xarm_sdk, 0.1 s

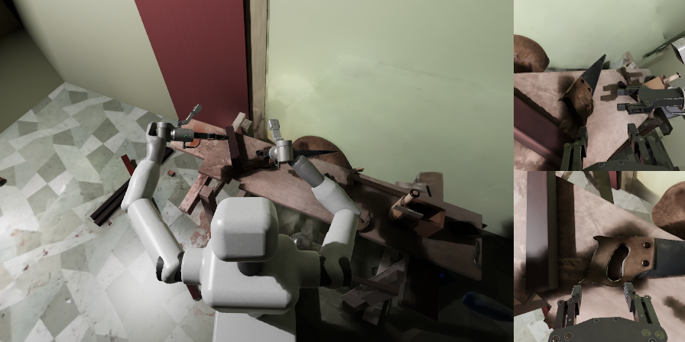R 552 -39 134, 52 26 -81, 24 -96 -15, 54. L 588 152 198, 21 -91 -35, -52 -41 75, 51. Camera -162 -29 1145, 52 3 -85, 4 -100 -1
right.set_servo_cartesian([551.7, -39.1, 134.4, -169.6, -34.2, 8.3])
right.set_gripper_position(630)
left.set_servo_cartesian([588.0, 151.9, 198.4, 115.1, -34.3, -2.0])
left.set_gripper_position(598)

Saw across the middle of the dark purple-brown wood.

right.set_servo_cartesian([555.3, -20.0, 117.2, -172.9, -37.2, 3.1])
right.set_gripper_position(636)
left.set_servo_cartesian([588.0, 152.0, 198.5, 115.2, -34.2, -2.0])
left.set_gripper_position(604)
